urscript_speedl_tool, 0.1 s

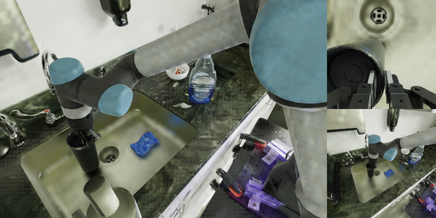R -259 534 399, -10 99 2, 84 10 -54, 11. Camera 576, 0 69 72, 100 1 0

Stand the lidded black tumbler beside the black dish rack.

speedl(in_tool([-0.201, -0.050, -0.181, -0.03, -0.01, -0.52]), a=5)
rq_move(255)
